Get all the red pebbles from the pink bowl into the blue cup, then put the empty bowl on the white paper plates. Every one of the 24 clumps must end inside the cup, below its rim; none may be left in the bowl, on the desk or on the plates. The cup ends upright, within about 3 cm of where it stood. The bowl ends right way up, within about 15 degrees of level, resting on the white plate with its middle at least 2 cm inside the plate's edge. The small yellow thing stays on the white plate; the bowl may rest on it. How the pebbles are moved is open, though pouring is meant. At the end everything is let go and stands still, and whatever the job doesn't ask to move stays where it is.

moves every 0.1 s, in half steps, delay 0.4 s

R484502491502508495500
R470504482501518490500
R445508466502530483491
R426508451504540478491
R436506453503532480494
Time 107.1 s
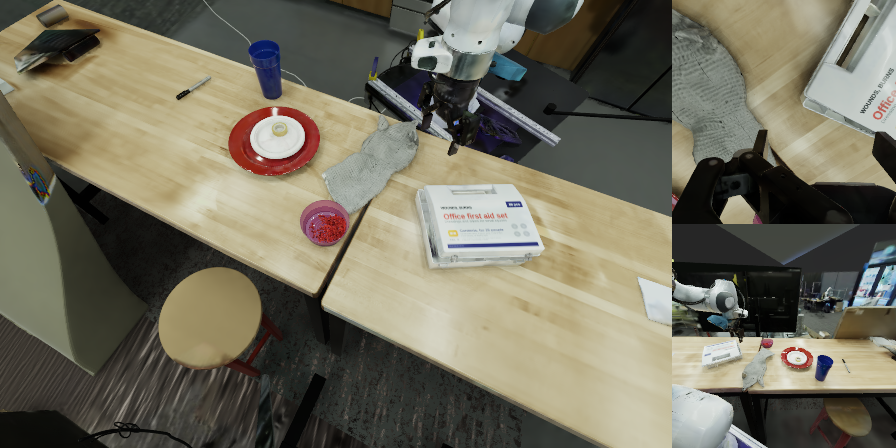C562 R559640371501599489547490413088e614550482

R435508447505534477495
R433508443506538474494
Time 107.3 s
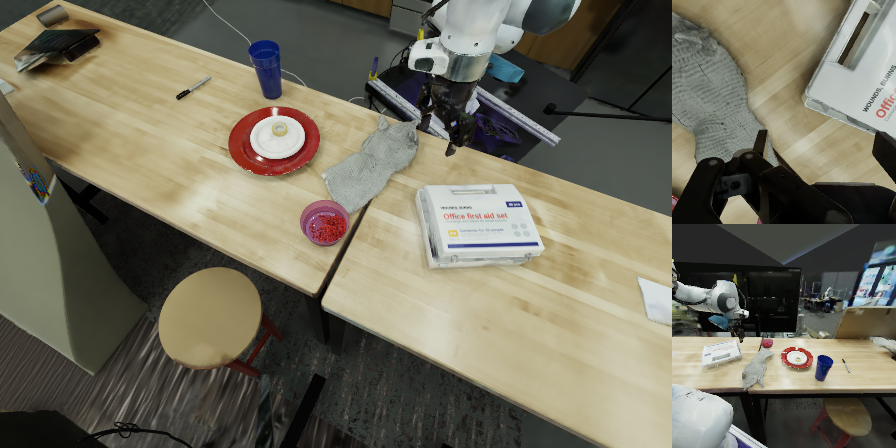C562 R557641371502599489542489410085e612550480

R449502452505532477500
R441502450505534475495
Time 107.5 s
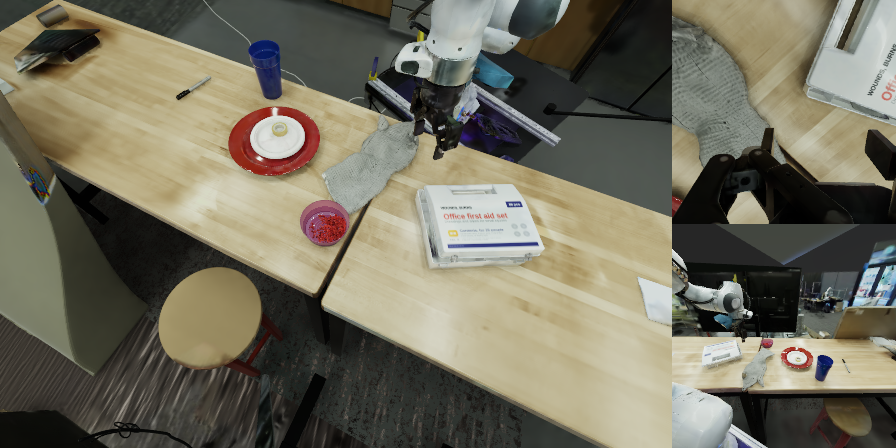C562 R551642368505599489533488406079e608549475

R437504448505536472495
R448500455505530475500
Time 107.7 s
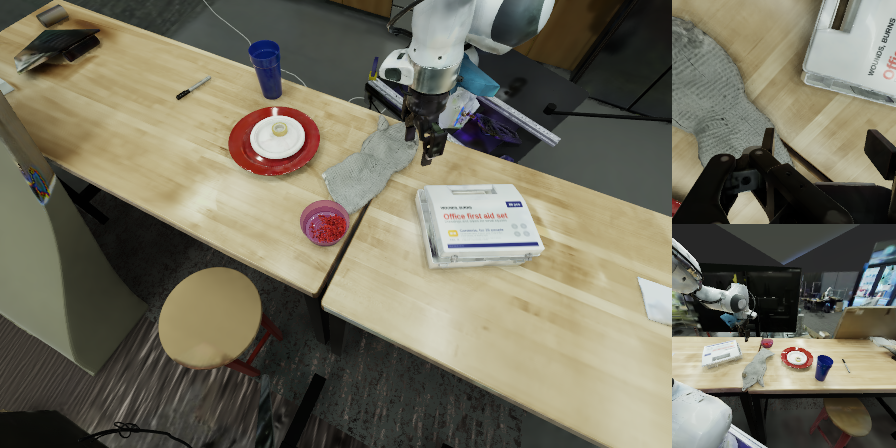C562 R546643365508599489525488404073e603548470

R440504453505534475495
R435506447505538472495
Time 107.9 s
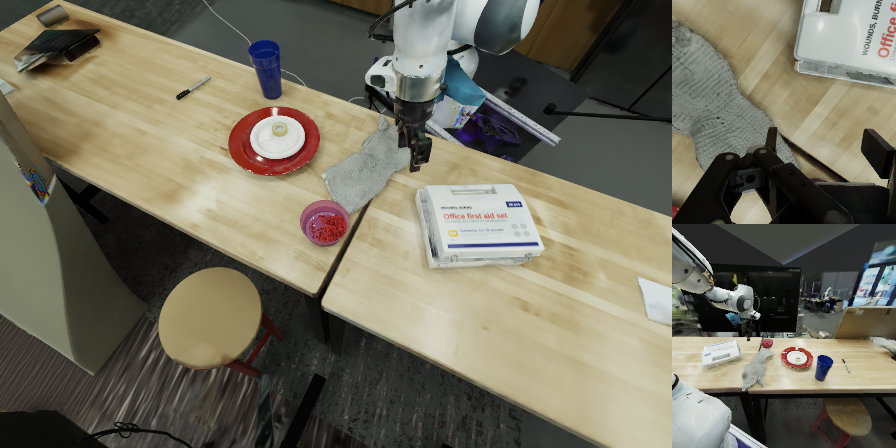C562 R542644362512599489516487402072e598548466

R446504454505532477500
R439506451505532475495
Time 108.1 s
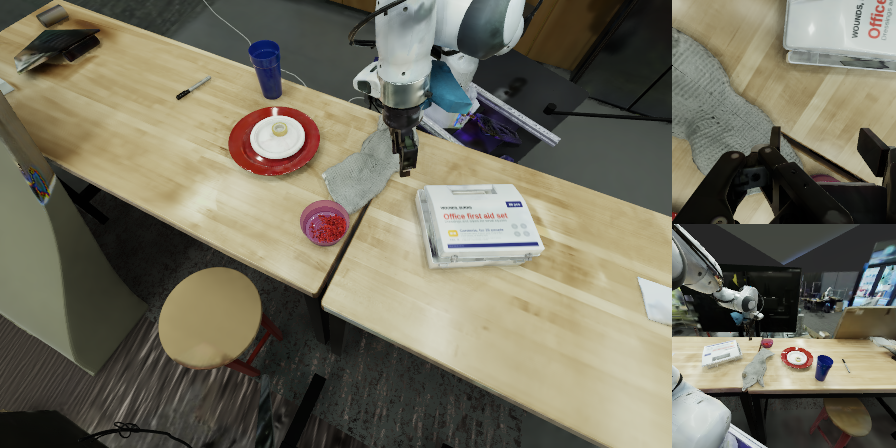C562 R537645360516598489507488401068e593549462

R435508447505536472495
R445504453505532475500
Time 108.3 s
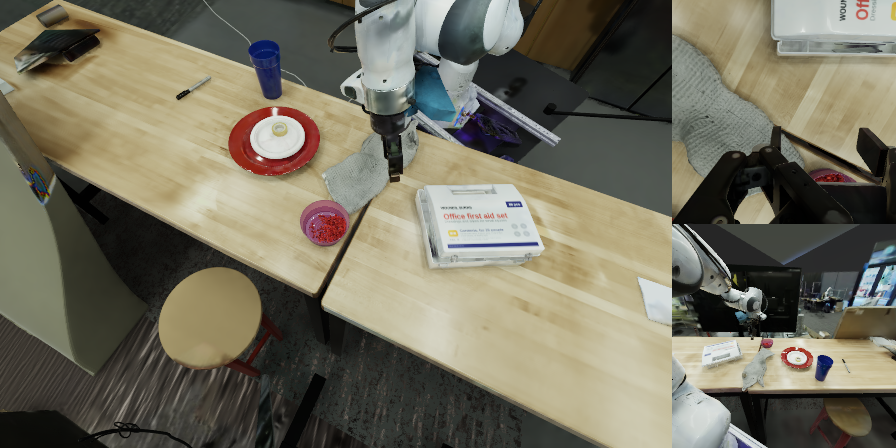C562 R534646358518598488501488401065e590549459

R437508450505534475495
R432510446506536474495
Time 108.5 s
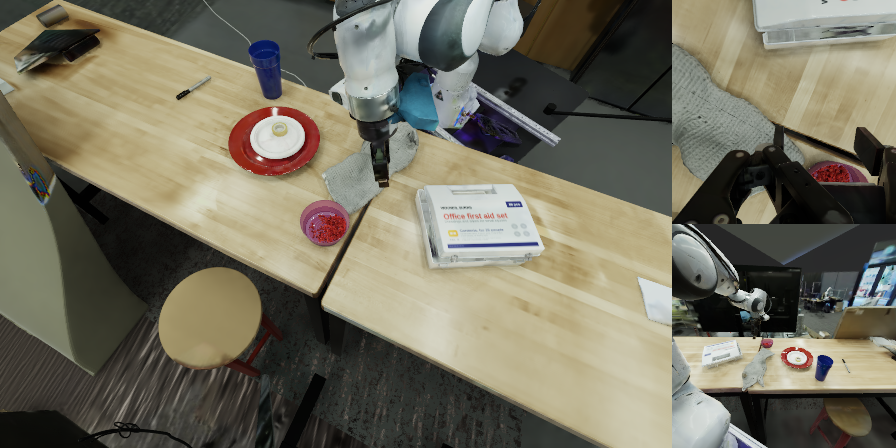C562 R528648354523597487490489401062e583551454

R442506452505530477500
R437510450505532475495
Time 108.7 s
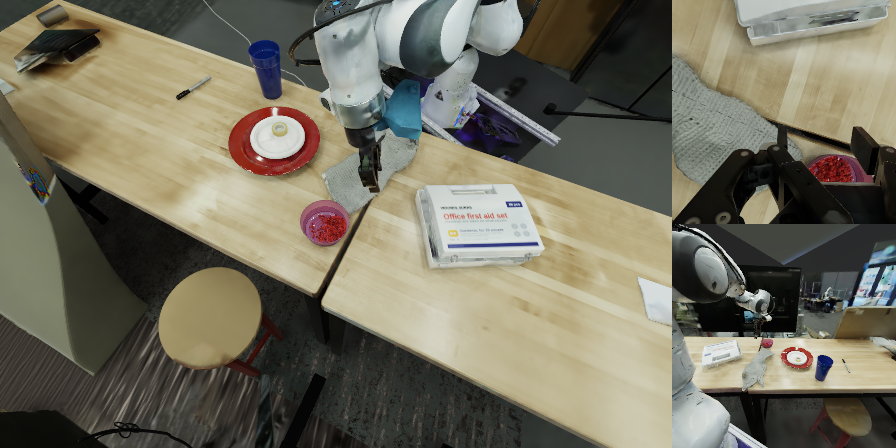C562 R525648352525596486483490402058e580552452

R430512447504536473495
R440510453503532476500
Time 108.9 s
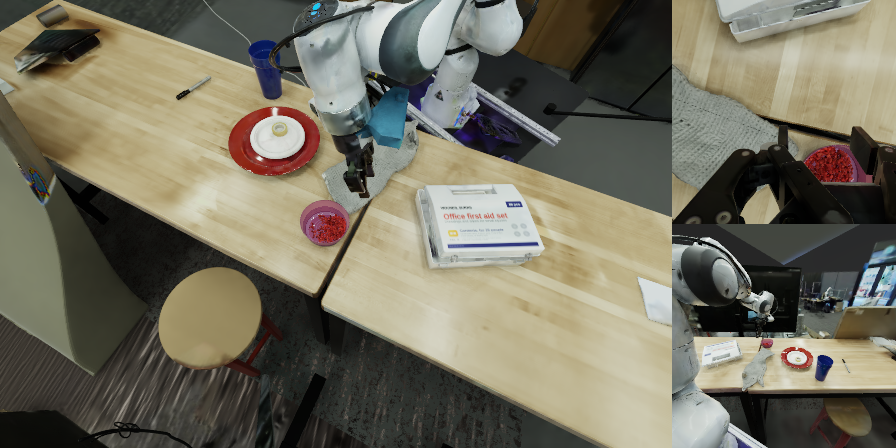C562 R519650349529594484472493404053e574555448

R435512451505534475495
R430516447505536472495
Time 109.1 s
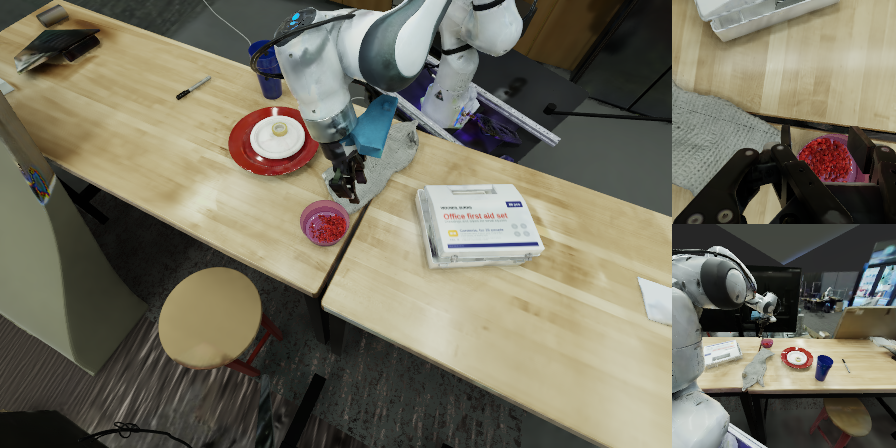C562 R516651346531593483467494406052e570557446

R440510453503532476500
R434516449503534476500
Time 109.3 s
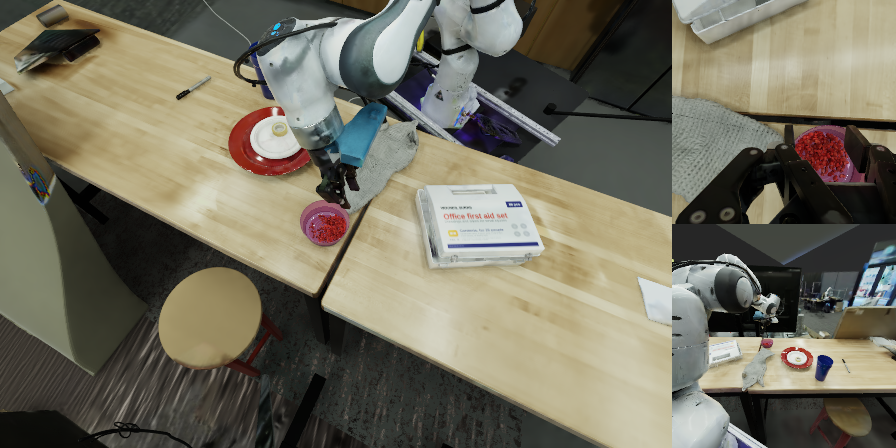C562 R511653344534592481459497409048e566560443

R434518449504536473500
R441512455503530476500
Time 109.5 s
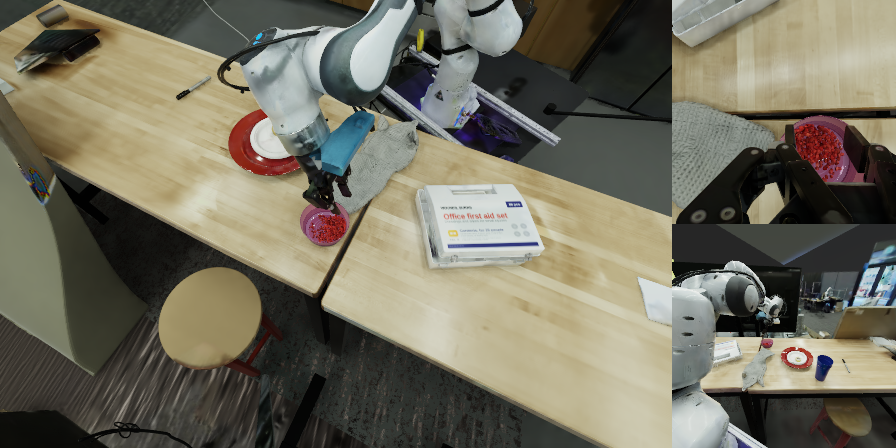C562 R505655340538590478449501414043e560565439

R445514457504528478492
R449512460504526478492
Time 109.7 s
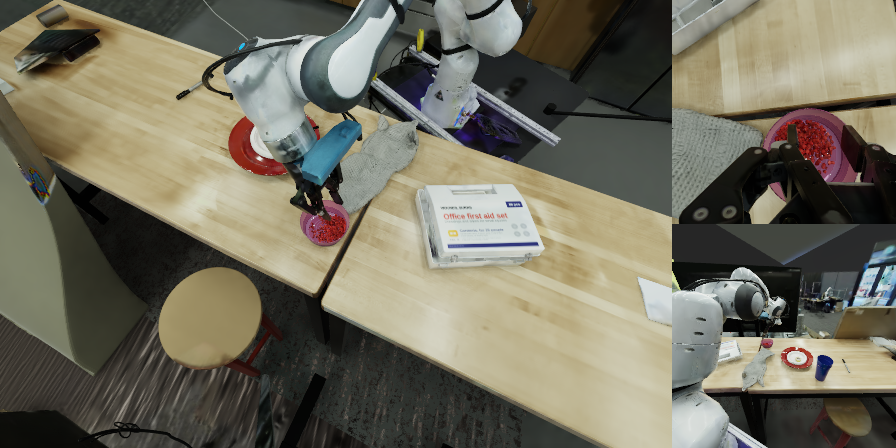C562 R502657338539589476444503417043e557568438

R455510463503524480495
R461508466502522483500
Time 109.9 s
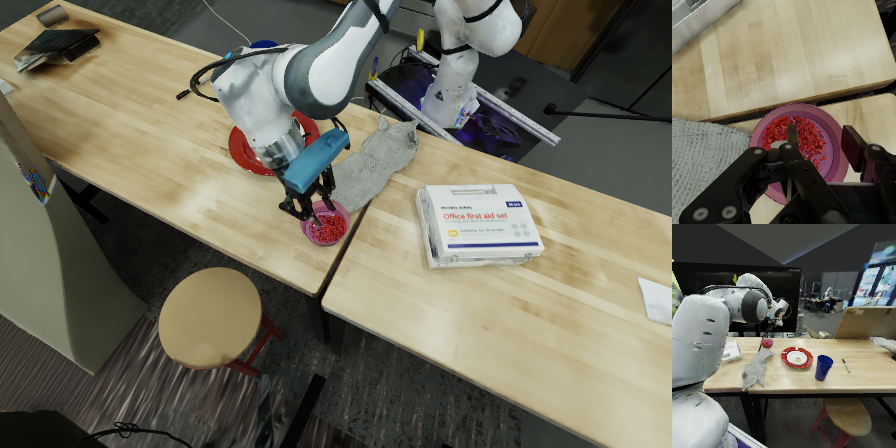C562 R498659335541587473437506423043e553572435

R470504473501518486500
R474500478501514486500
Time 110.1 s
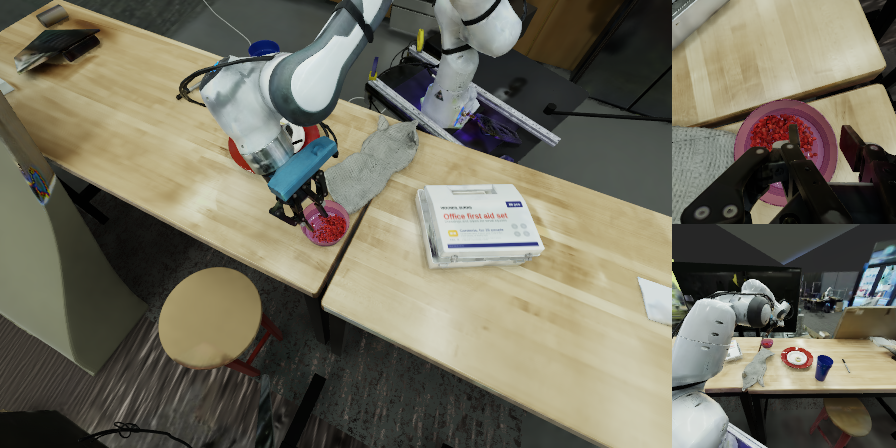C562 R493661332543585471431511428034e548577433

R479498482501512486500
R480496484501512488500
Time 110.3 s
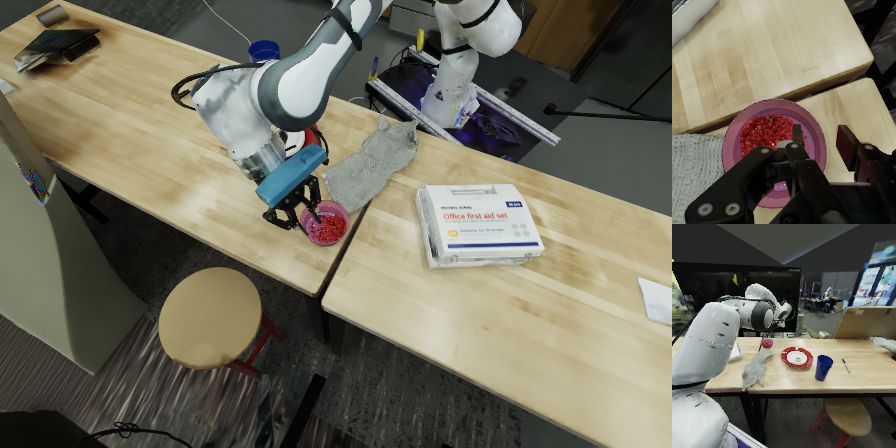C562 R490663330544584469428513432035e546581432

R481498485501512488500
R482498484501512488500
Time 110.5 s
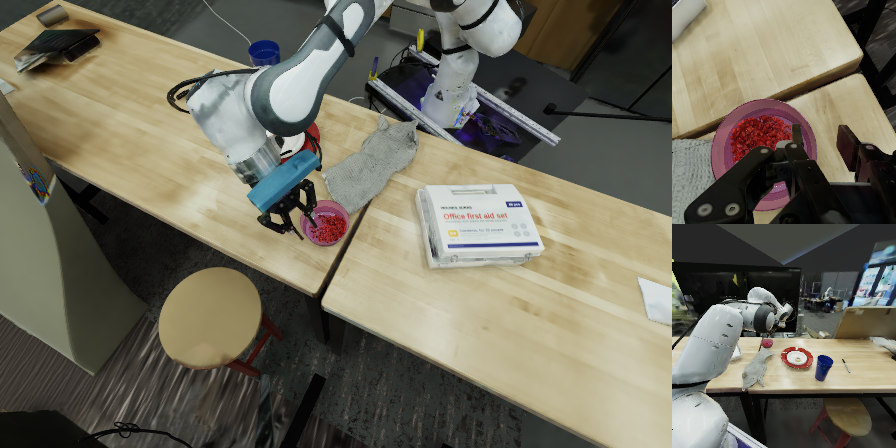C562 R488664329545583467425515435035e544584431

R483498486501512488500
R489496488501508490500
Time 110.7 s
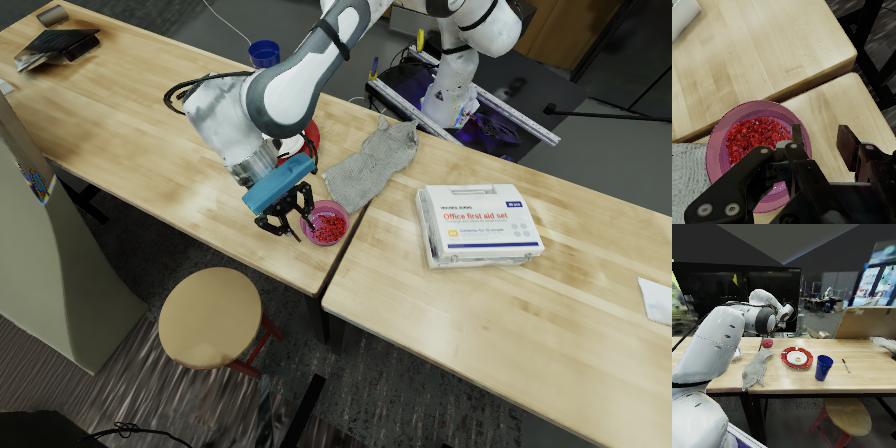C562 R487664328545583467424516437035e543585430

R493494492500506491500
R496490493501504493500
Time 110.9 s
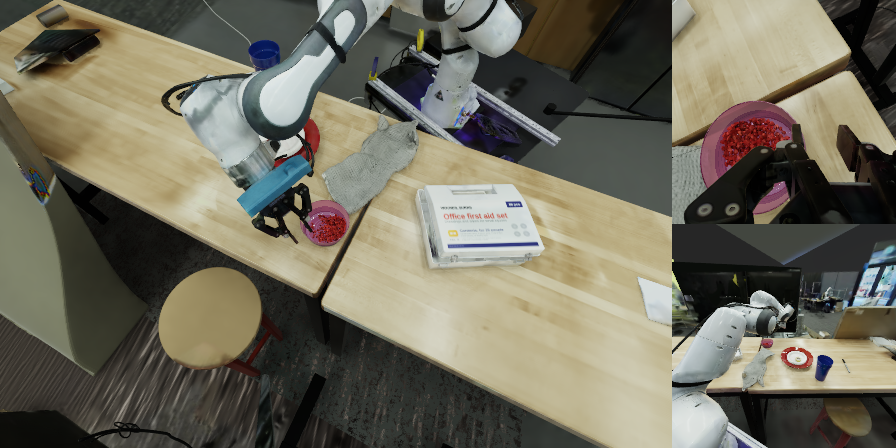C562 R486665327546582465423517439035e542587430

R498488496501502493500
R498488496501502493500
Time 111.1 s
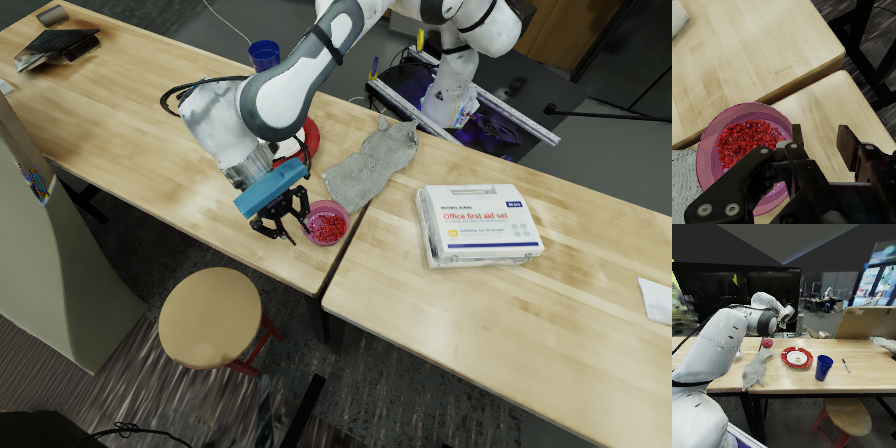C562 R485665327546582465422518441035e542588429

R498490496499502494500
R496494497
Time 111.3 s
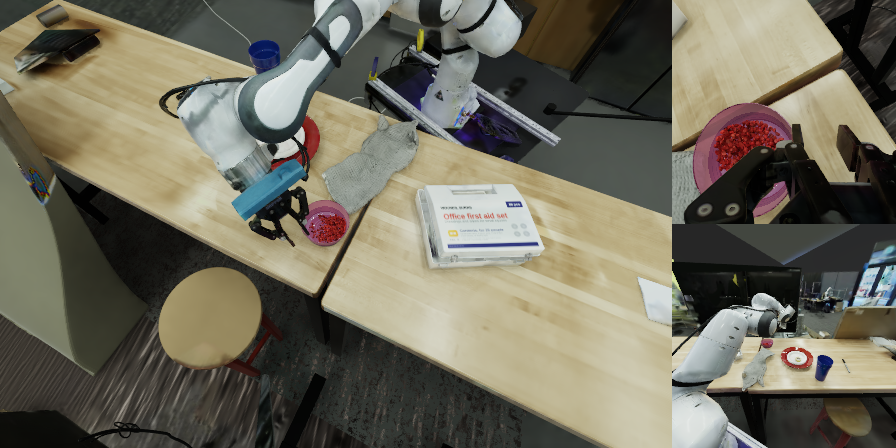C562 R484666326546581464421519441035e541589429

R497496499
hold
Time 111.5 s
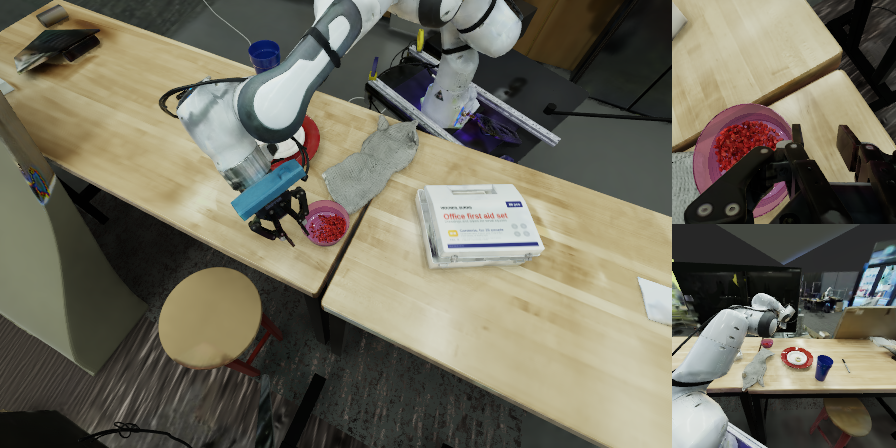C562 R485665326547581464421520441035e541589429

hold
hold
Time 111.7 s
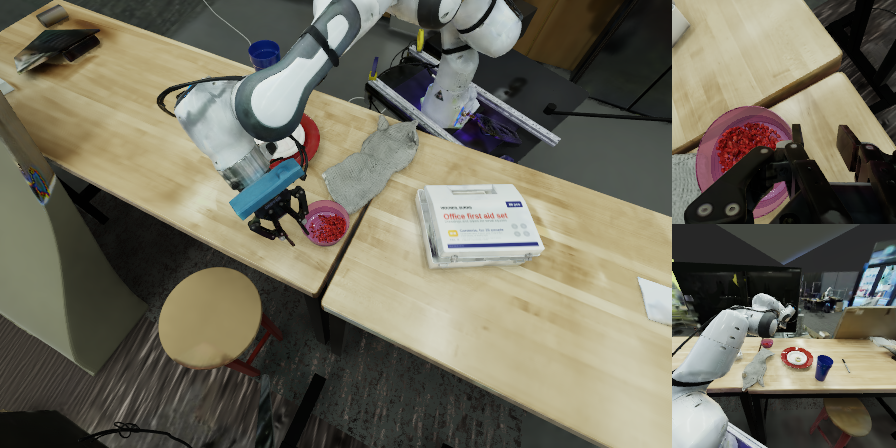C562 R484665326547580464421520442035e541590429

hold
hold
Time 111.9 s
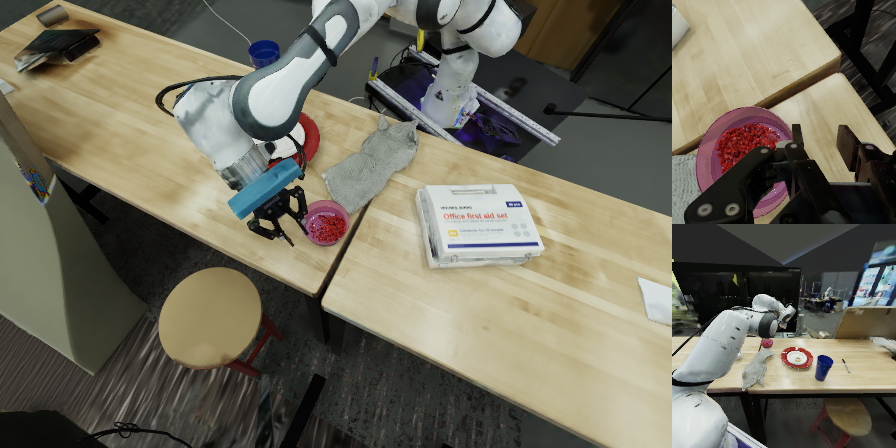C562 R484665326548580464421521442035e541590429

R506506511
R511512521
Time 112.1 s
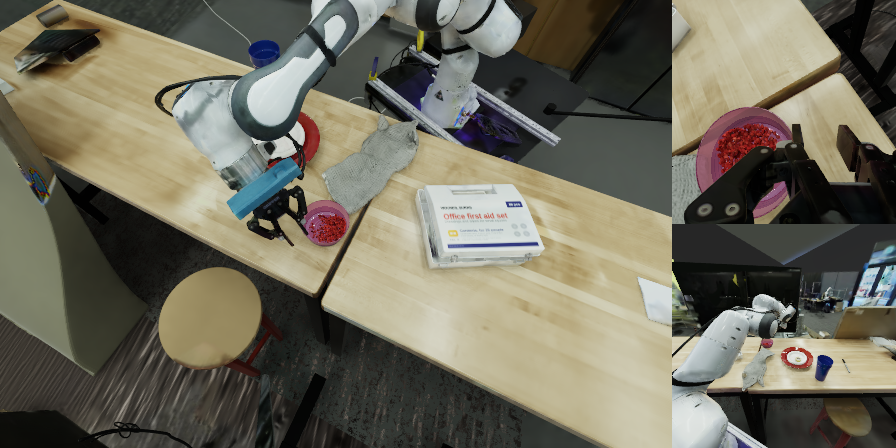C562 R484664326548580464421521442035e540591429

R518526533500500500496
R522534540
R520530537
R517528532
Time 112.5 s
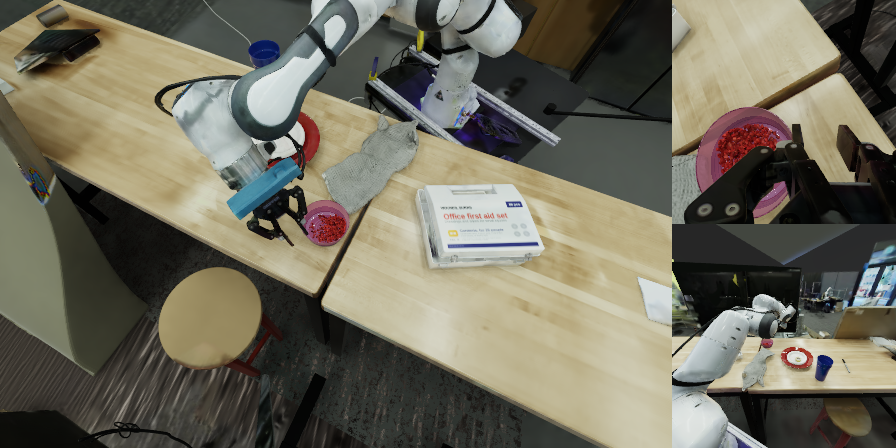C562 R484665326548580464421521442035e540591429

R516524525
R514524522498498505500
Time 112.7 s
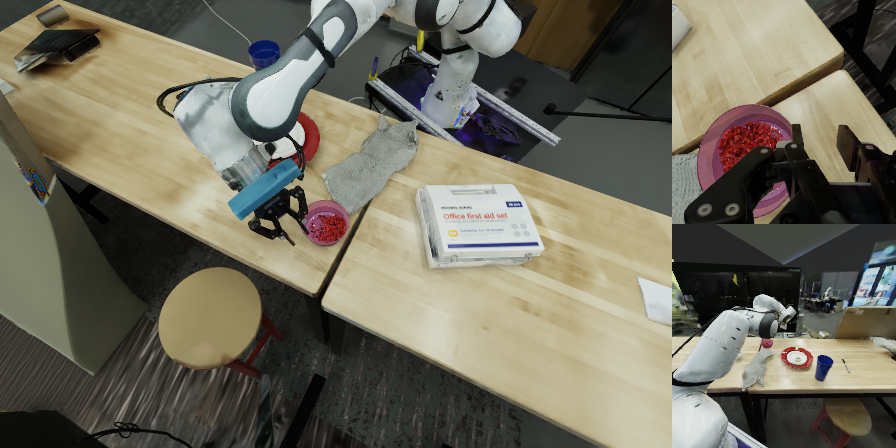C562 R485667328550579464421523442031e540590429

R512522518498498505500
R511516517498500505500
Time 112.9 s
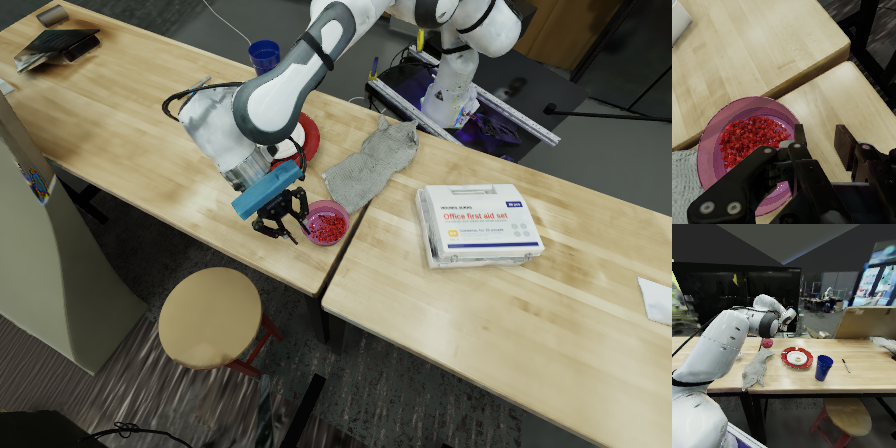C562 R485670329550579464422523443031e540590430

R509514513498500505500
R508514511498500505500
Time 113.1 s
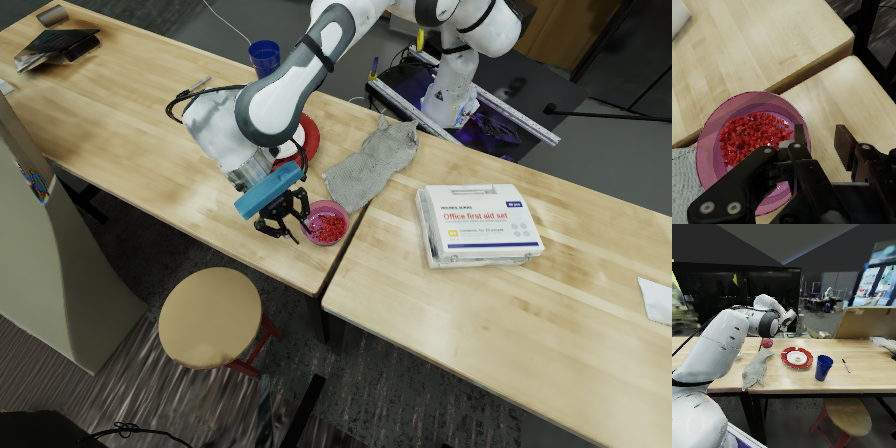C562 R486672330550579464422524443031e540589430

R507514512498498508500
R506512511498498508500
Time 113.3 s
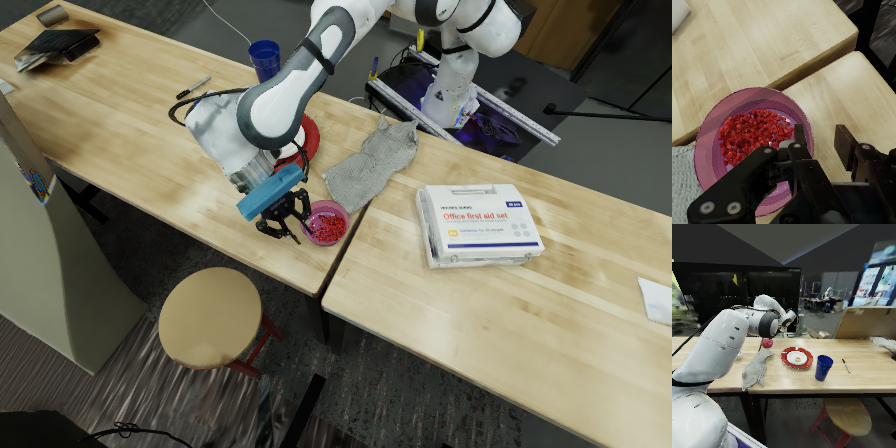C562 R486674331550579464422524443031e540589430

R507512510497498506500
R507508510498498505469
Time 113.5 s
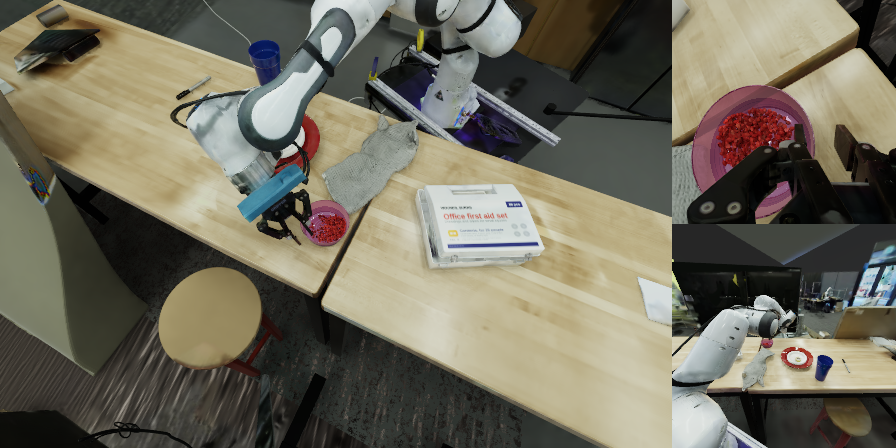C562 R487675331550579464422524443031e540589430

R507506510498498505469
R507504508498498505472
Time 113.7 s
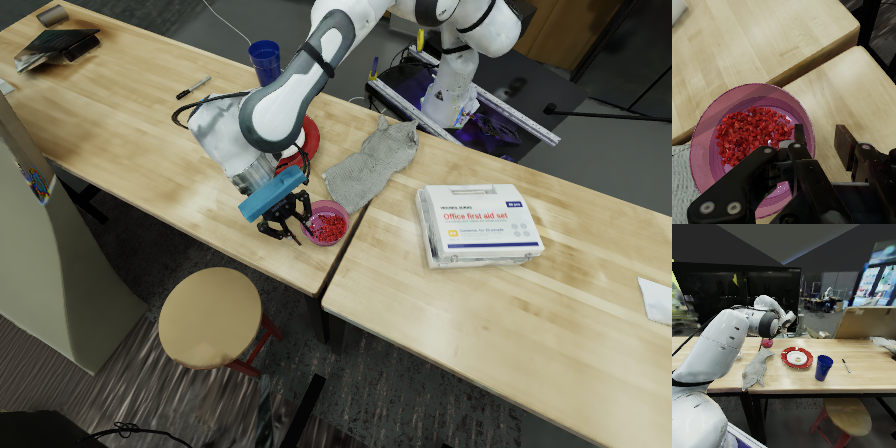C562 R486675331550579464421524443031e540589430

R507504508498498505482
R505504509498498505492
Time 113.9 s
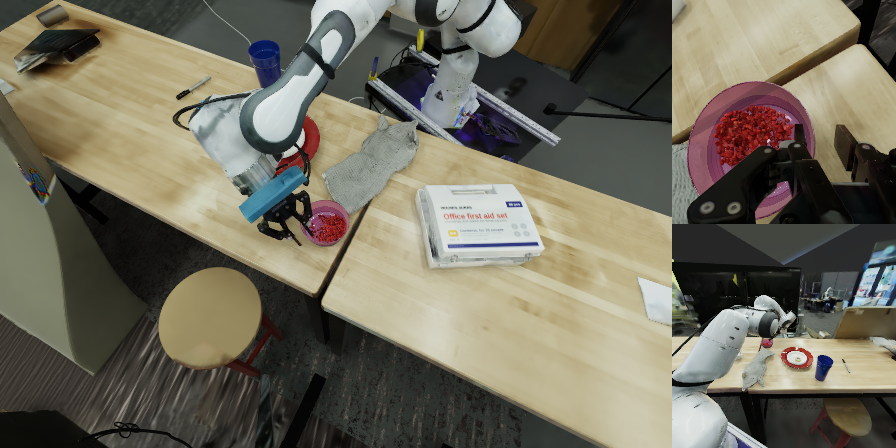C562 R487676331550579464421524443030e540589430

R505504509498498505500
R507504510
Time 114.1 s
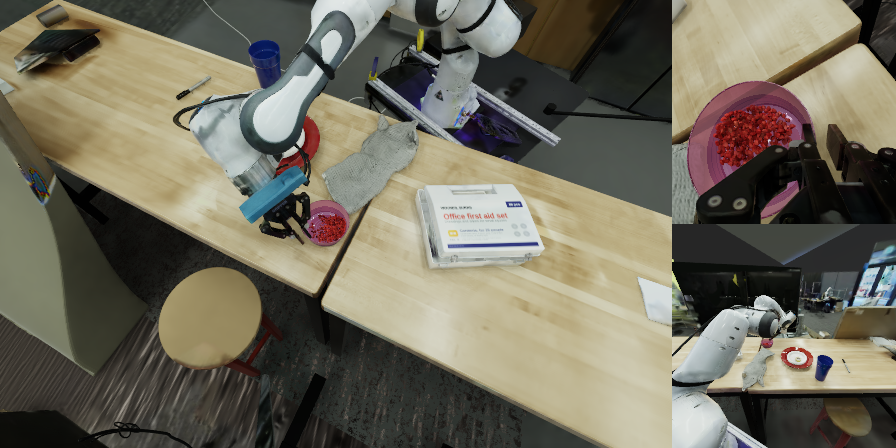C562 R487676331550579464422524443008e540589430

R507504510
R509504509
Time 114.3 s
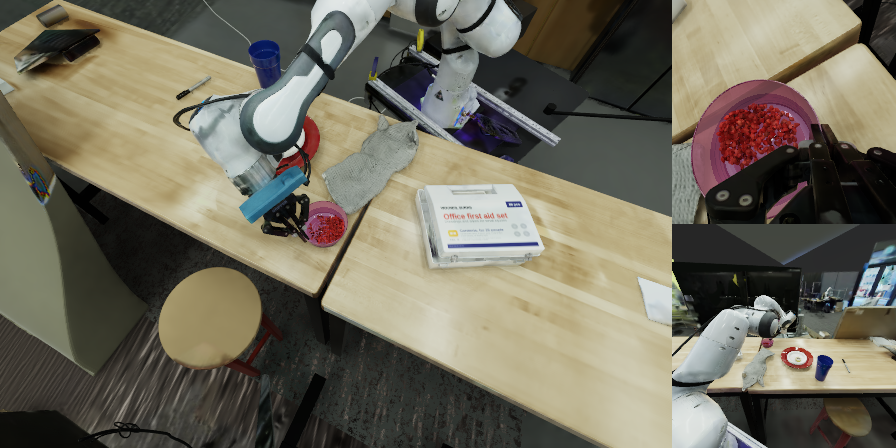C562 R487676331550579464422524443004e540589430

R508506507
R506506506
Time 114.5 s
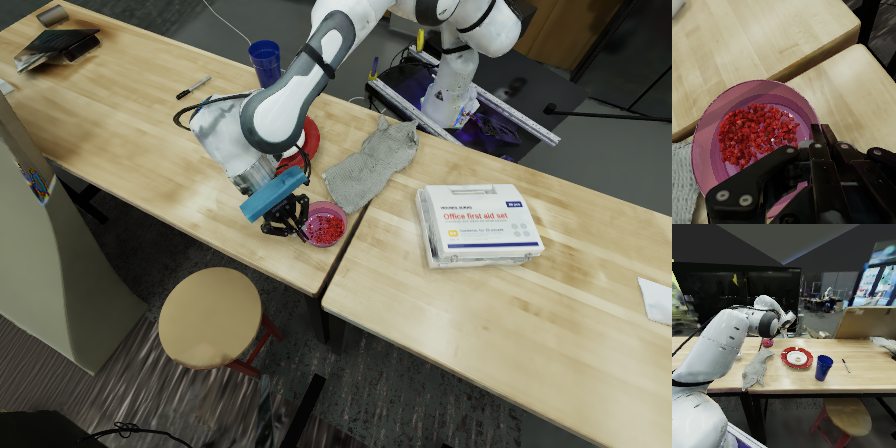C562 R486676331549579464421522442004e541588431

R504506503
R501506502
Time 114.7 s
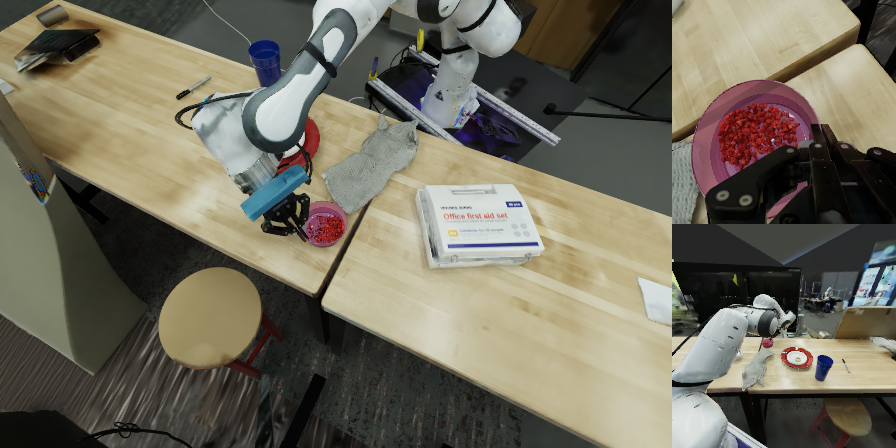C562 R487676332548580463421521442004e541587431

R500504500
R498504501
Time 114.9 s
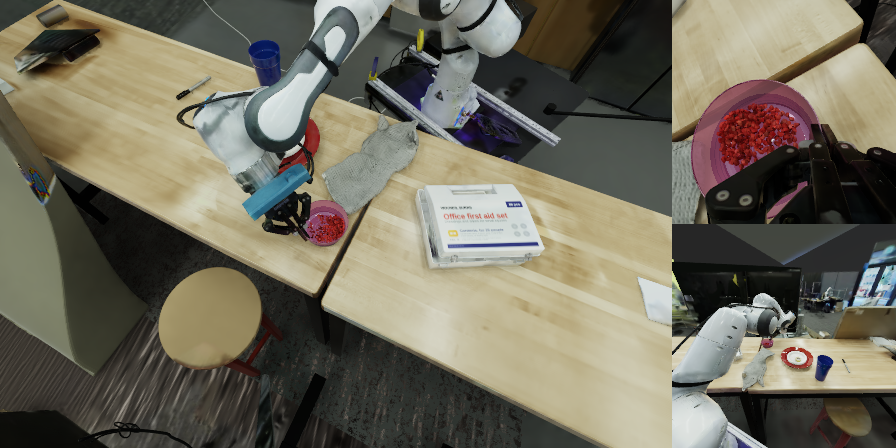C562 R487676332548580464421521442004e542586431

R498504501
R498504501
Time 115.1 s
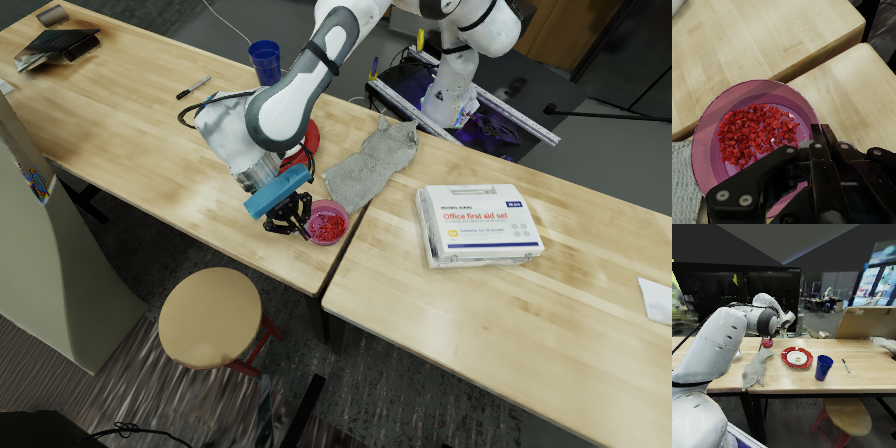C562 R487676332548580464421521442004e542586431

R498504501
R497504499
R497504499
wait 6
R498486501
R496468502
R492436515501502502496
R487402527
R479370554504502503496
R474348578506504503496
R481376565505504502496
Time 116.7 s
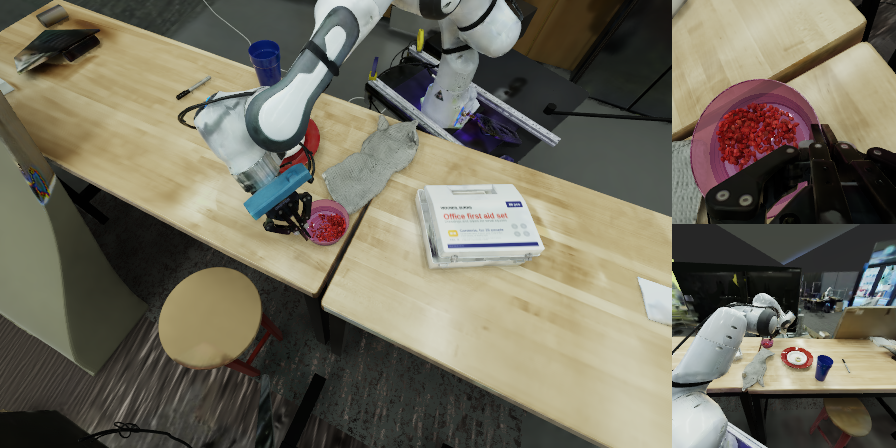C562 R487676333548580464421521442004e542586432

R478388580508506502496
R476398595512506505496
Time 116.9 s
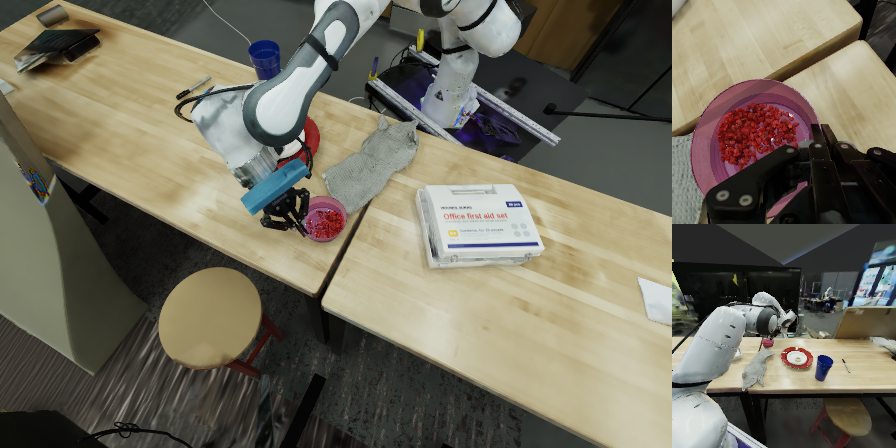C562 R486672335547580464421521442004e543584433

R475412600514506504496
R479418600514508504496
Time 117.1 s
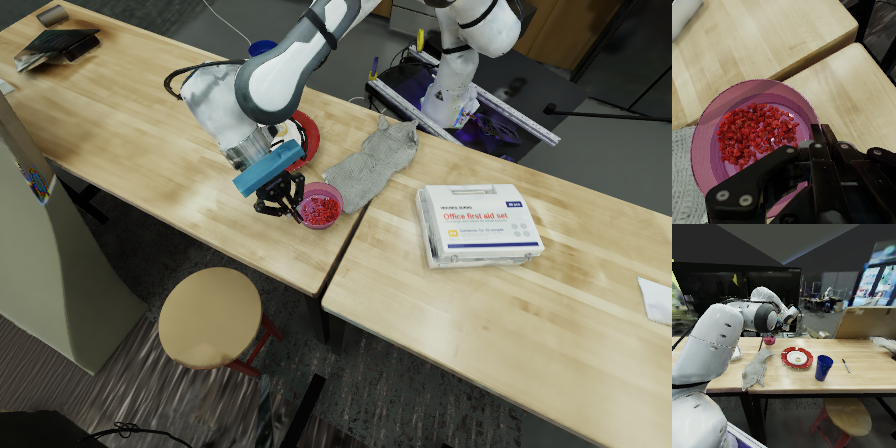C562 R483663339546581464421520442004e544581435

R483424594514508504496
R495440571511506503496
